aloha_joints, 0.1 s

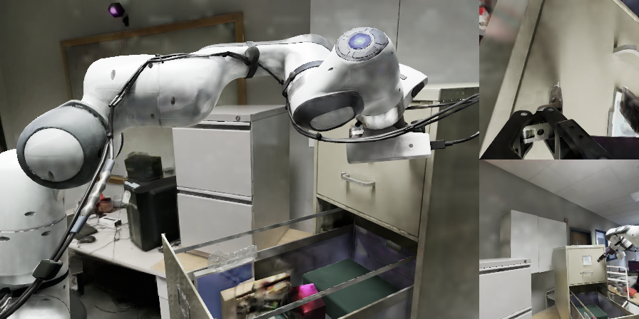R joints -28 6 -19 -88 46 128 -74, 585 -452 635, 79 -4 -61, -8 98 -17, 65. Camera -182 -556 795, 81 54 -23, 55 -84 -3
[-0.486, 0.103, -0.337, -1.537, 0.799, 2.231, -1.283, 0.74]

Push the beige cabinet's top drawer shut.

[-0.488, 0.107, -0.337, -1.525, 0.823, 2.246, -1.283, 0.74]
